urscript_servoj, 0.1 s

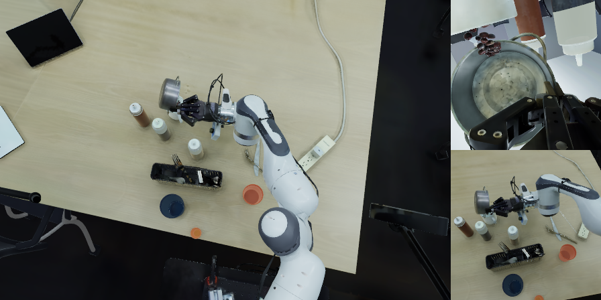R joints -20 89 58 -61 36 116 -108, 699 378 177, -8 99 5, -96 -10 27, 5. Camera 286 120 1284, 25 4 -97, 16 -99 0
servoj([-0.3540, 1.5603, 1.0104, -1.0700, 0.6343, 2.0232, -1.8927])
rq_move(241)

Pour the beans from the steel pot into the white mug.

servoj([-0.3060, 1.6577, 1.0291, -0.9359, 0.6509, 1.9308, -1.9131])
rq_move(255)
